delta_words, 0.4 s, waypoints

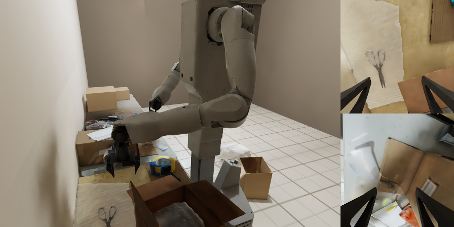R -136 628 1314, -14 98 -16, -80 -20 -57, 71. L -200 553 755, -1 100 10, 98 -1 20, 90. Base. Camera 745, 0 34 94, 100 0 0

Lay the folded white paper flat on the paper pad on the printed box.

R left 63 down 8 away 131 tipnear 1 tipleft 4 open 1 L right 0 tipaway 0 close 1 B500500500
